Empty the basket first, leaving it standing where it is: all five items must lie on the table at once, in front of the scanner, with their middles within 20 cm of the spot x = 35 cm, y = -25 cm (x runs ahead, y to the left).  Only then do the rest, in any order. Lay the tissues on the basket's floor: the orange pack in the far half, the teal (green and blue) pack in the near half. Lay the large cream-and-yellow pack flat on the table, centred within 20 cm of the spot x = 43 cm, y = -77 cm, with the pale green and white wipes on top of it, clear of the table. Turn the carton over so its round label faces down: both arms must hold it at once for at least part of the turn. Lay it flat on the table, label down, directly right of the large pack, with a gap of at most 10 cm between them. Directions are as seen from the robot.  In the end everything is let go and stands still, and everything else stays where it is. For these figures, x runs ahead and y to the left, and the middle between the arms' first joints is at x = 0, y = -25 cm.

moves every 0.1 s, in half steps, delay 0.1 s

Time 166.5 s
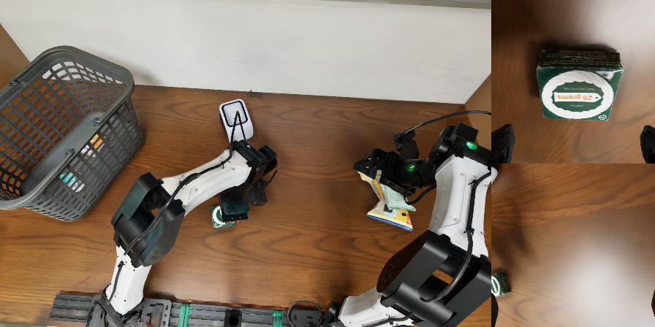C562 R576662333455581537584552486091 L485694317476597495527502404075

L491536497
L492530499
L493526502
L494526500
L494522500
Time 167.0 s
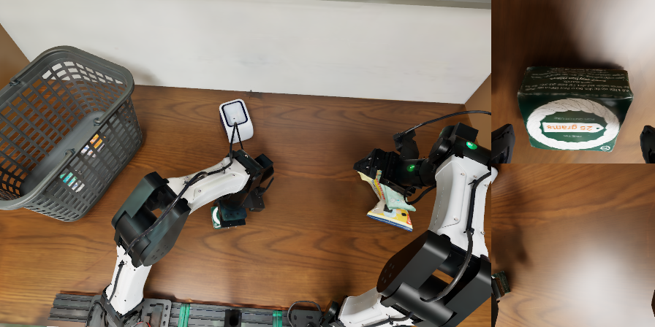C562 R576662333455581537584552486091 L484701316476597495526502404075

L496518501
L495518503
L497514503
L497512503
L497510503
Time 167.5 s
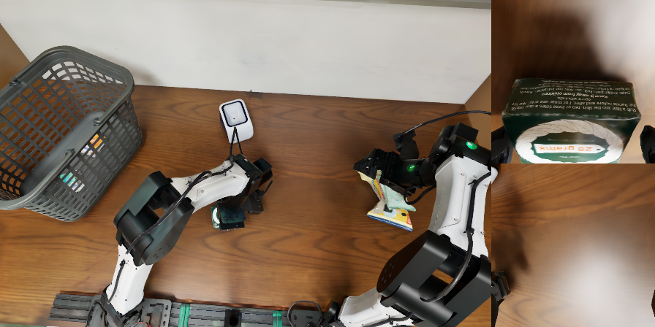C562 R576662333455581537584552486091 L483705315476597495526502403075

L497508503
L497508503
L497506503500500500493
L499504504500500500493
L499502504500500500486
